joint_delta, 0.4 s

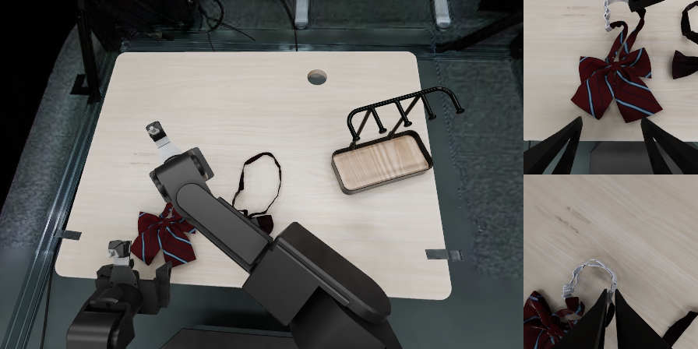R joints -46 -10 60 -59 -35 -19 64, 514 163 52, 37 29 -88, 59 -80 -2, 9. L joints -13 -13 -14 121 4 19 -66, 324 200 44, 64 1 -76, 2 -100 0, 73. Camera 268 -65 666, 38 9 -92, 8 -99 -7

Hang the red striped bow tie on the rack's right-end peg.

R411505493387495446603491 L500500500500500500500501
